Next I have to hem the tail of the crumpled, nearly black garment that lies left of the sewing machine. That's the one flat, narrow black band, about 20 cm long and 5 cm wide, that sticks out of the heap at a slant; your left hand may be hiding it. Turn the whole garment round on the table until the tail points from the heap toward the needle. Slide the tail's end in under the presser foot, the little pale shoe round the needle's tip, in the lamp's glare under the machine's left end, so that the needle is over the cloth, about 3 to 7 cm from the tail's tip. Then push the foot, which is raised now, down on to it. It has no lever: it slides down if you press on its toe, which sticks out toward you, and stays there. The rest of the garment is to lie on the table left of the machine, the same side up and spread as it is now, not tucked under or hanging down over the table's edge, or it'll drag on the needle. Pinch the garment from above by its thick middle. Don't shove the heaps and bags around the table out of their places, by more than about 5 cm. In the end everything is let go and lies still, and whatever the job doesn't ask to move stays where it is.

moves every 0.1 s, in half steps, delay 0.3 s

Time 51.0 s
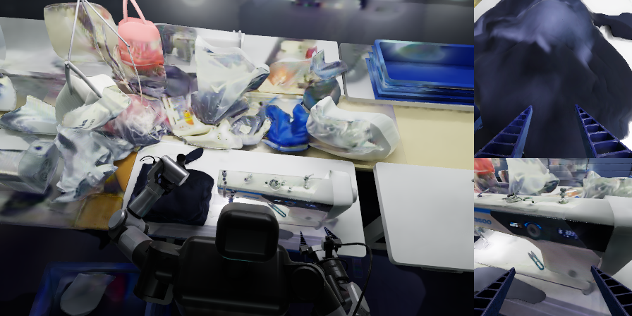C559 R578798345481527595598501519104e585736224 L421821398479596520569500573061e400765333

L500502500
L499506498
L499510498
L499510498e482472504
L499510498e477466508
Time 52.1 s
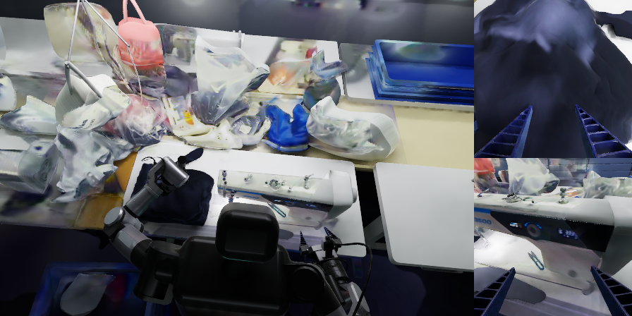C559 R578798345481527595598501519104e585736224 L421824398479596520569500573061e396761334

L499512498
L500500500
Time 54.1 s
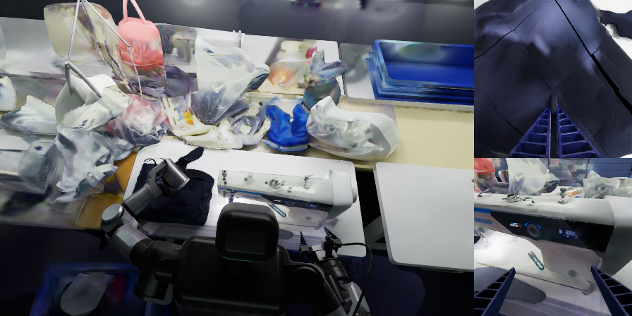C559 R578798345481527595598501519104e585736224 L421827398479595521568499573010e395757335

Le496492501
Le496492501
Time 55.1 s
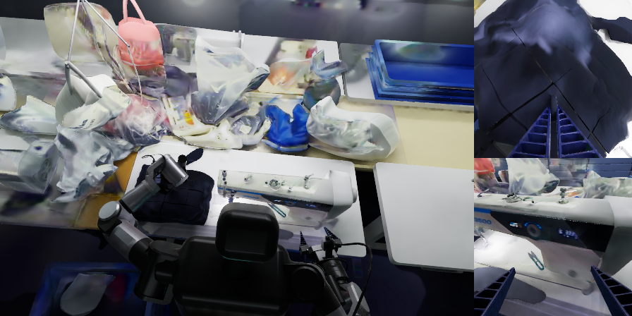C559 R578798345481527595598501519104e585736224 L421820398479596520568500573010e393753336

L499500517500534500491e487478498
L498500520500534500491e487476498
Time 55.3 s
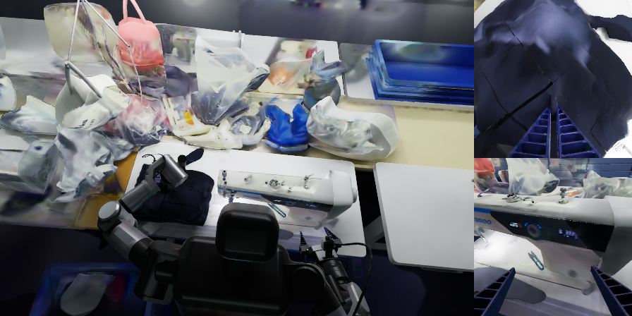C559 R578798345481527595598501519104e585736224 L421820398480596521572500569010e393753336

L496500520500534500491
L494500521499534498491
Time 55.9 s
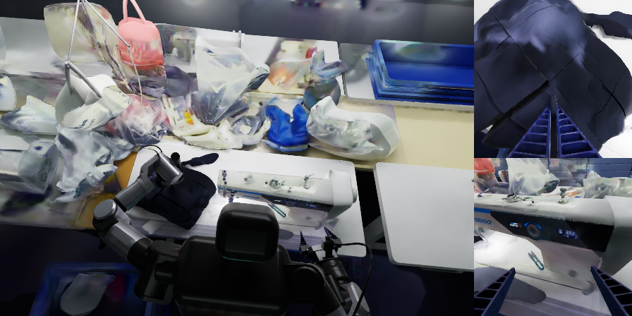C559 R578798345481527595598501519104e585736224 L421820404489596527593500537010e390748335

L493500511502518499491
L491500505501520497491
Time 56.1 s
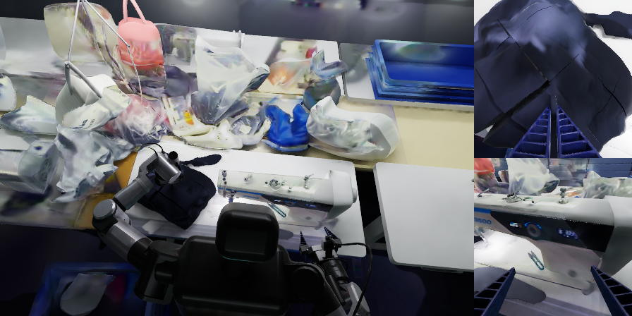C559 R578798345481527595598501519104e585736224 L421820405491596528595500530010e390748335

L490500501499532498491
L486500503500530500491
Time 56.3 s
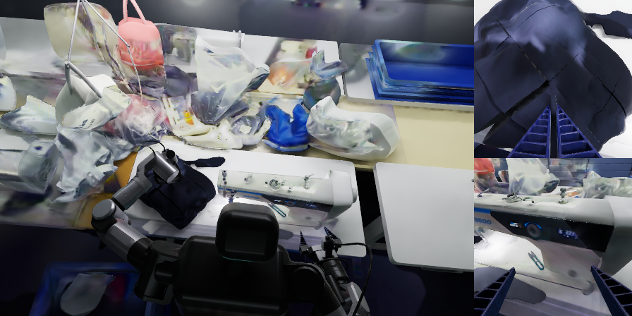C559 R578798345481527595598501519104e585736224 L420820407494596529598500521010e390747335

L488502502500526500491
L489502499500520500491
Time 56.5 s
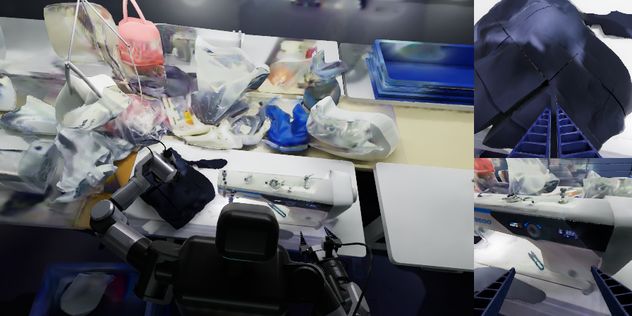C559 R578798345481527595598501519104e585736224 L420819407497596529599499511010e389746334

L489504499500516500491
L490506501500516500491
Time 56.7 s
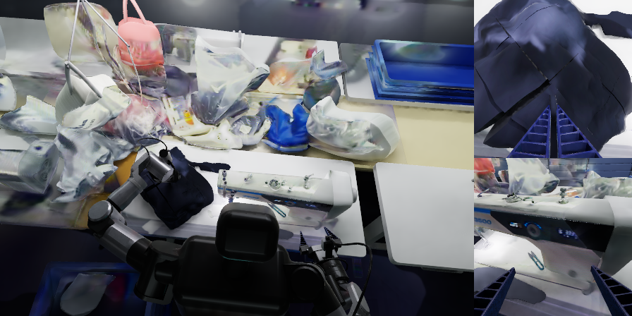C559 R578798345481527595598501519104e585736224 L419819407501596529600499500010e387745333

L489506499500514500491
L489506499500514500491
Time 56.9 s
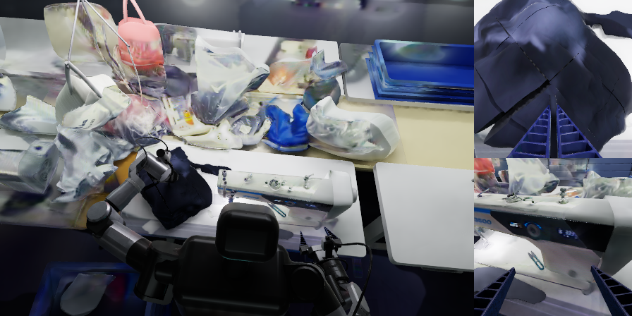C559 R578798345481527595598501519104e585736224 L418820407503596529600500492010e387745332

L492504501500510500491e501510496
L494506500500508500491
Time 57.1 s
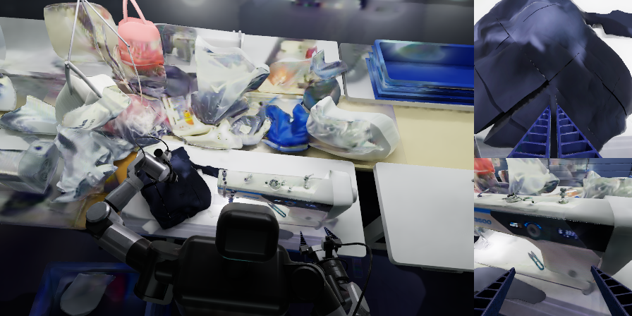C559 R578798345481527595598501519104e585736224 L417820407505596529599500486010e386744331

L495508498497512499491
L493510498497512499491
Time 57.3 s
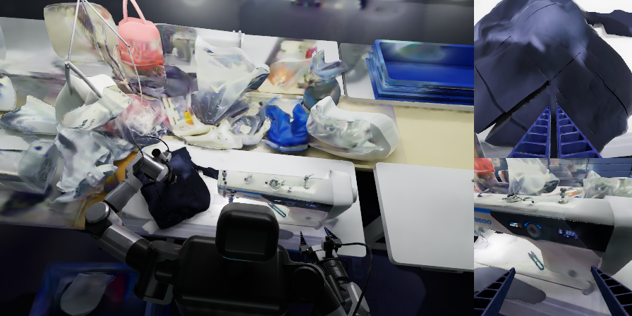C559 R578798345481527595598501519104e585736224 L416820407506596529598500481010e386744331

L493510498500512500491
L495510498500512500491
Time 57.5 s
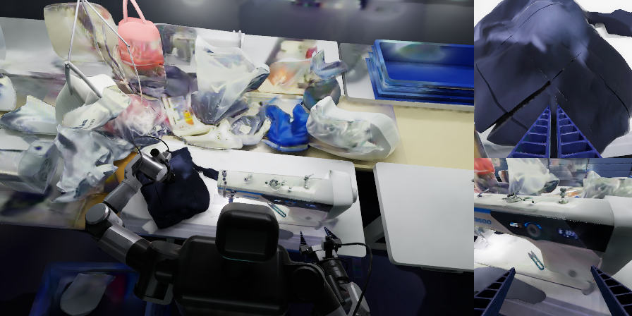C559 R578798345481527595598501519104e585736224 L416821407507596529597500477010e386745330

L494508496499508498491
L495504498
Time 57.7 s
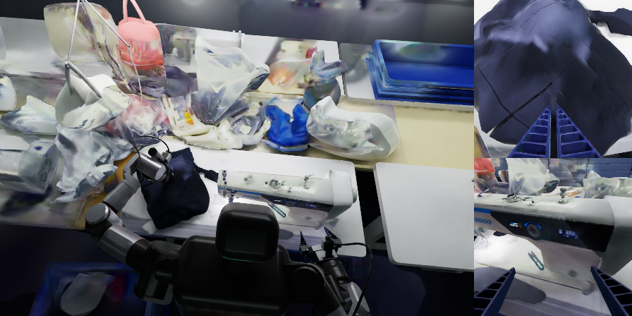C559 R578798345481527595598501519104e585736224 L415821407508596528596500473010e386745330

L496502499
hold
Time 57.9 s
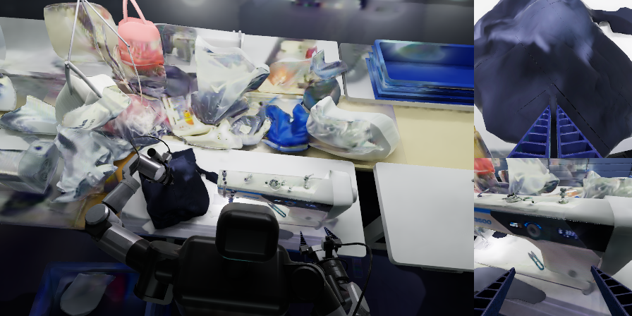C559 R578798345481527595598501519104e585736224 L415822407510596528595500468010e386746330

hold
hold
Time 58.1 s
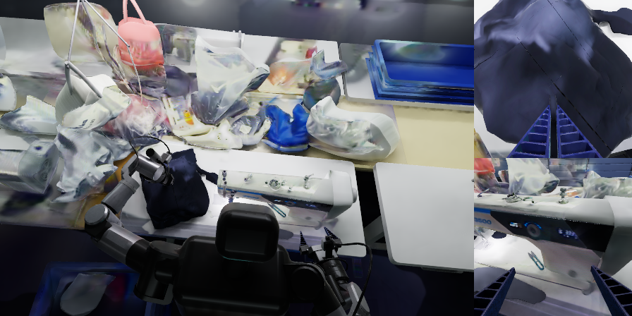C559 R578798345481527595598501519104e585736224 L415822407510596528594499467010e386746330

hold
L497502497500508500491
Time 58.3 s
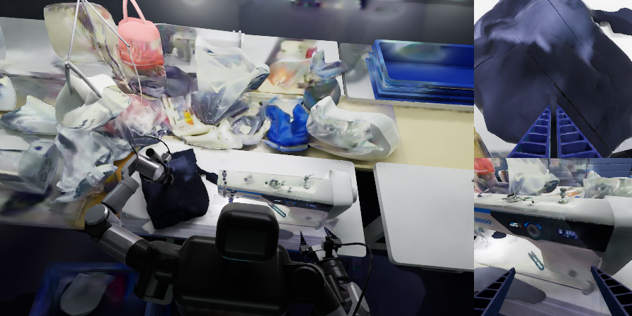C559 R578798345481527595598501519104e585736224 L414822407510596528594499467010e386746330

L493502498500516500491
L490500497500518500491
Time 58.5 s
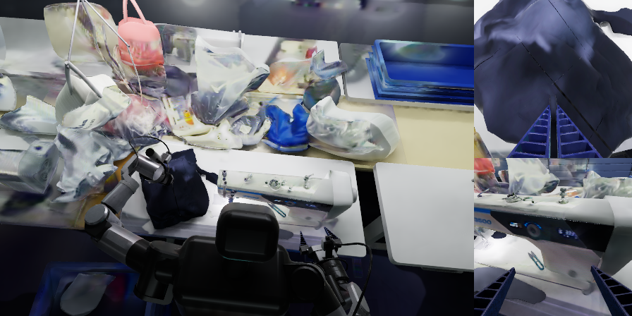C559 R578798345481527595598501519104e585736224 L414822407510596528595499467010e386746330

L489500498500516500491
L493500498500510500491
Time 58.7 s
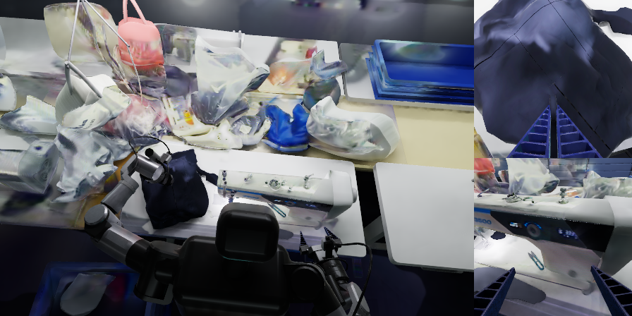C559 R578798345481527595598501519104e585736224 L414823407512596527593499463010e385746329

L493500498500510500491
L491500499500514500491
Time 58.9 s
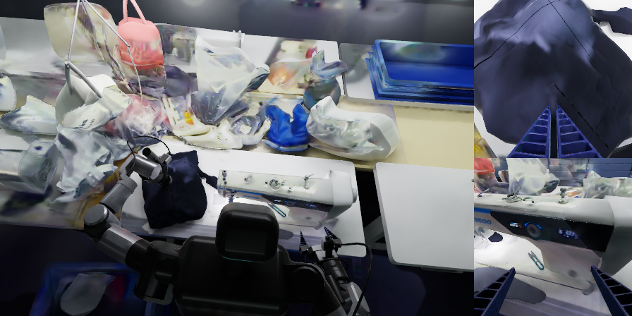C559 R578798345481527595598501519104e585736224 L413823407513596526590499457010e385745329

L491502499500510500491
L493504498501506502491
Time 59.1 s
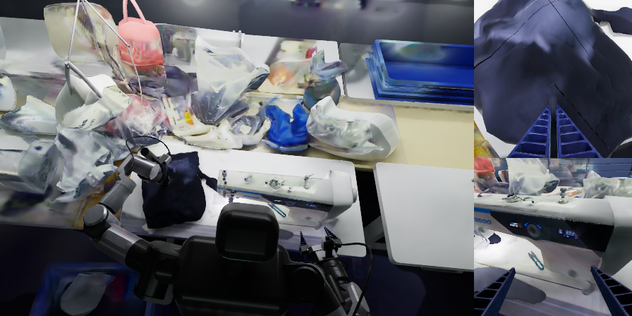C559 R578798345481527595598501519104e585736224 L413823406514596526588499453010e385745329

L495506498501506502491
L495508498500508500491
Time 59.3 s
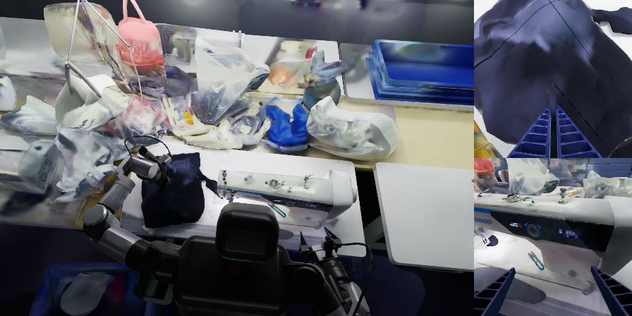C559 R578798345481527595598501519104e585736224 L412823406516596525586499449010e385745329

L495510498500506500491
L495510498500506500491
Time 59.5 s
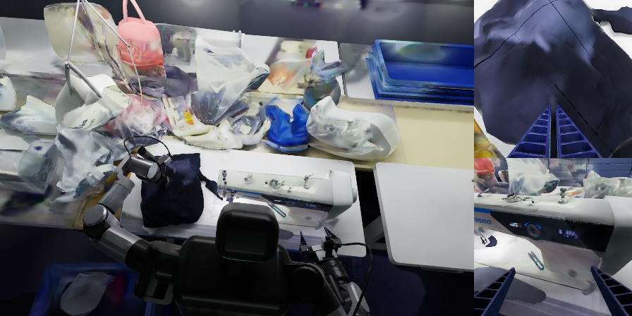C559 R578798345481527595598501519104e585736224 L411823406516596525585500447010e385745329

L499508498
L501504497
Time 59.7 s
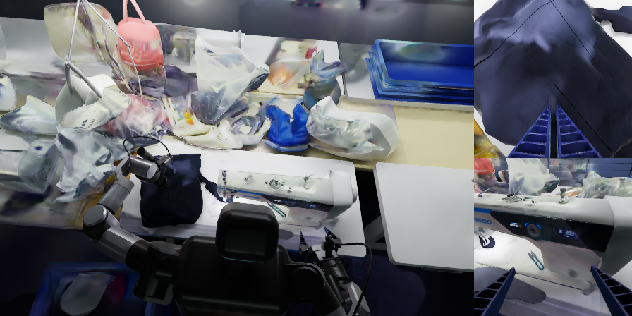C559 R578798345481527595598501519104e585736224 L411824406516596525584500445010e385745329

hold
hold
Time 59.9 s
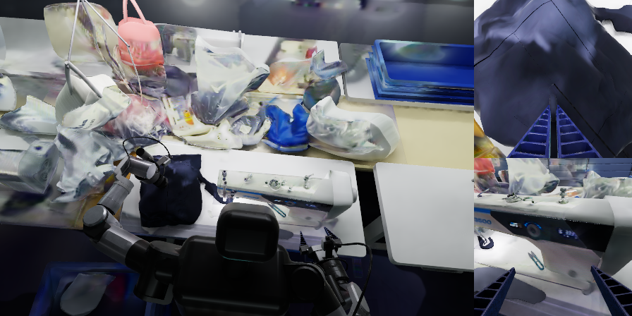C559 R578798345481527595598501519104e585736224 L410825406517596524582500443010e385745328

hold
L502502499498500501518
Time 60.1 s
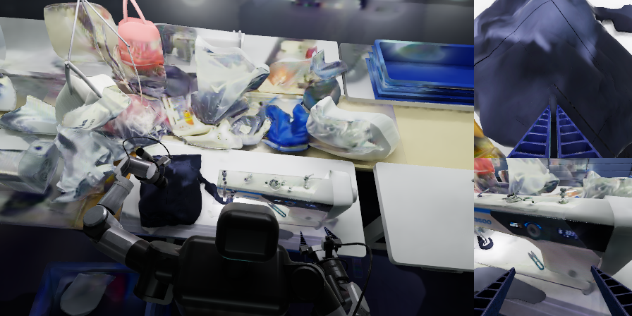C559 R578798345481527595598501519104e585736224 L410825406517596524582500443010e385746328

L502502499498500501518
L502500499500500500514
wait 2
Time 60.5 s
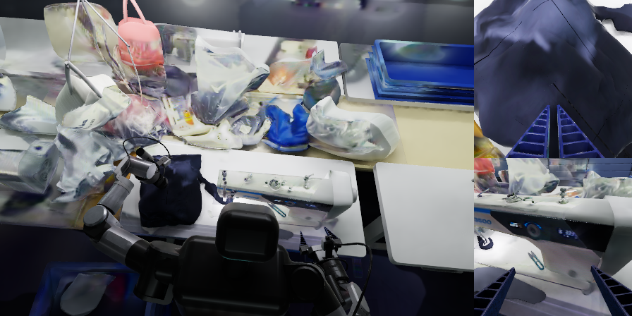C559 R578798345481527595598501519104e585736224 L410825406517596524582500443018e385746329

hold
hold
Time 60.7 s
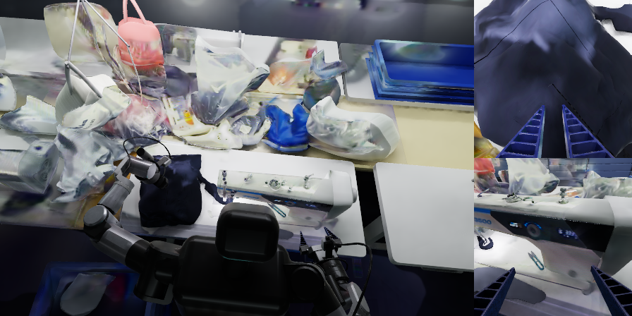C559 R578798345481527595598501519104e585736224 L410825406517596524582500443026e385746329

L501472496501498497500
L501444489
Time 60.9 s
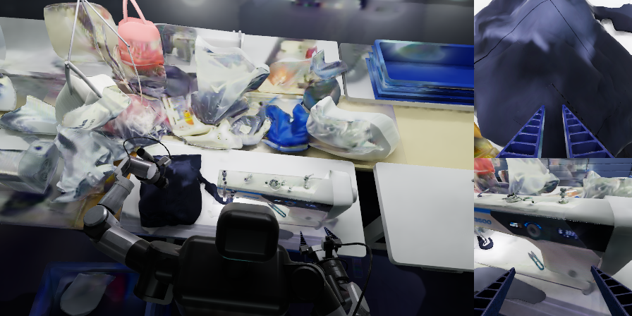C559 R578798345481527595598501519104e585736224 L410825406517596524582500443026e385746329

L522438465506492487474
L547448440511484475474
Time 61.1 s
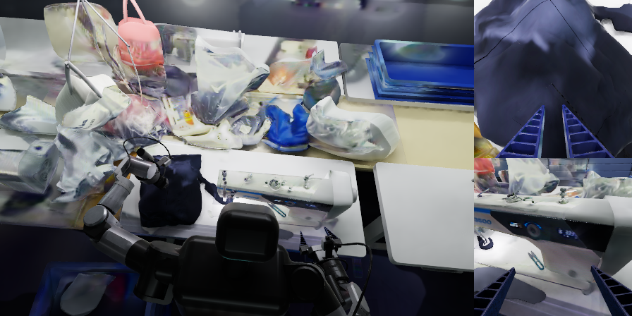C559 R578798345481527595598501519104e585736224 L411824405517596524582499443026e384745328

L568472428512480468487
L584488431514478466500
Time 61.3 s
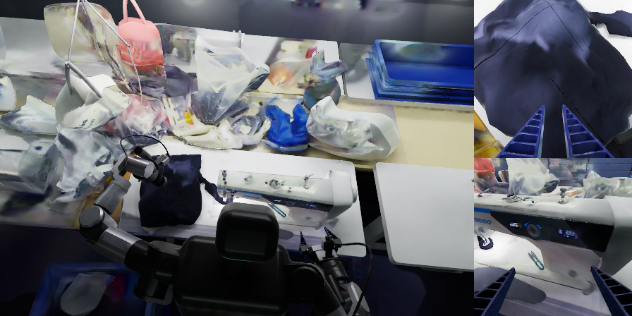C559 R578798345481527595598501519104e585736224 L411818404519595526584498446020e382741325

L594508434512480468500
L598518441513480470500e488516445
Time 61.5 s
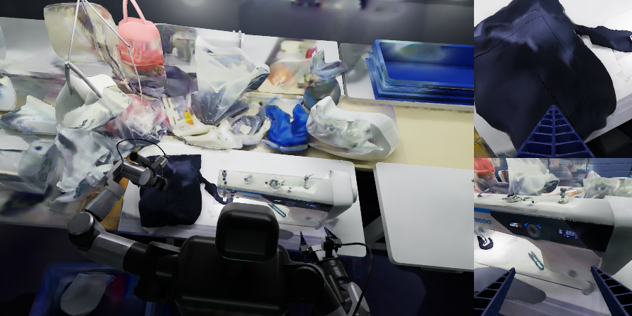C559 R578798345481527595598501519104e585736224 L415813399524592530586493450000e378737319

L603526448511482469500e497562448
L605528454511482469500
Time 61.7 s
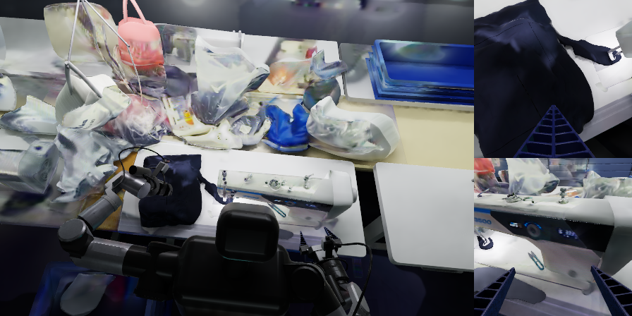C559 R578798345481527595598501519104e585736224 L425812392534585540590483460000e374732310

L604532465512482468500
L607536468512482468500
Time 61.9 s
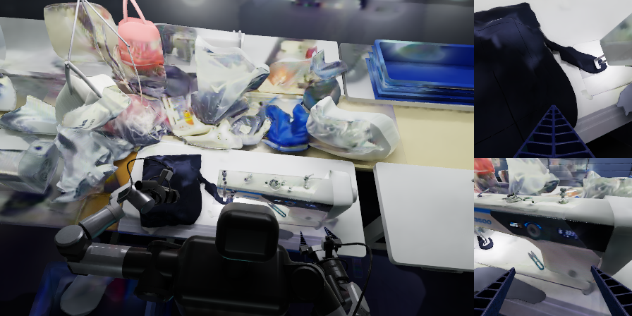C559 R578798345481527595598501519104e585736224 L435814387539579547591476466000e373735304

L587538477509482471500
L569536485508484474500
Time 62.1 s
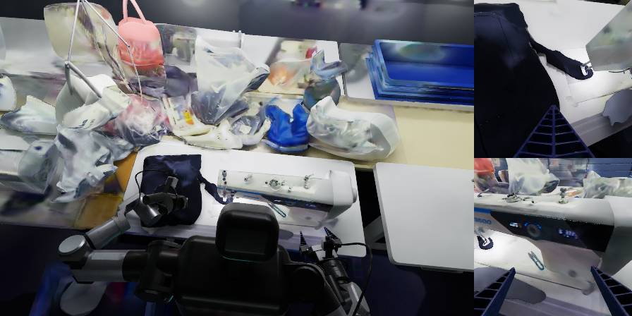C559 R578798345481527595598501519104e585736224 L445817384543572554590468471000e375746299

L556540491507486478500
L552544491506486479500
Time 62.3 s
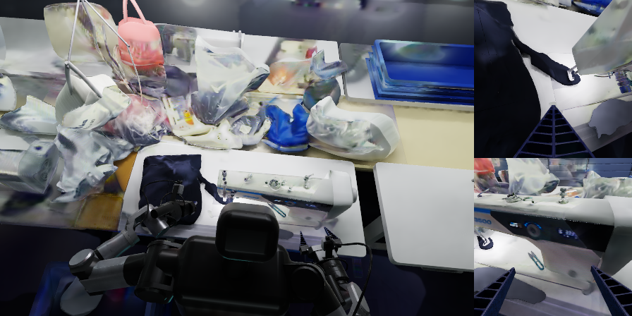C559 R578798345481527595598501519104e585736224 L455821381547565560588459475000e380760291

L550546491505488484500
L547550490504490488500
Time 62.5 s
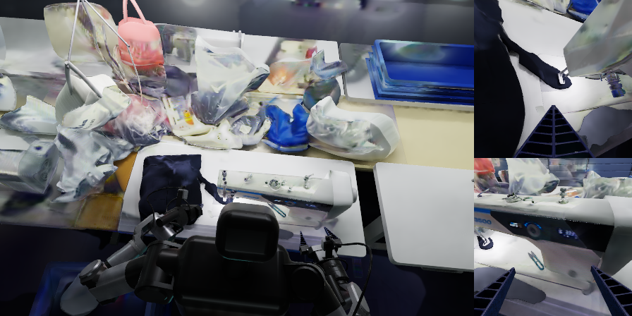C559 R578798345481527595598501519104e585736224 L462824380549558565585453478000e387770285

L542544505502494493500
L536540519
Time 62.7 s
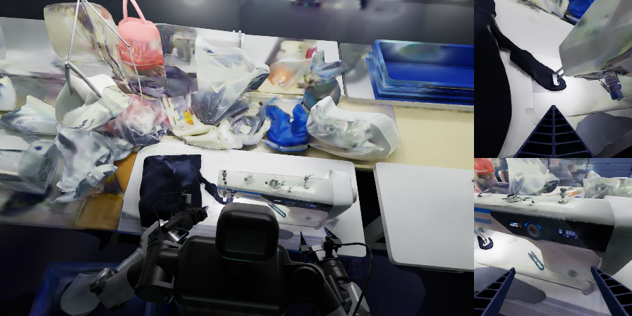C559 R578798345481527595598501519104e585736224 L466827380550554568583448480000e392775281

L532526538
L529522543
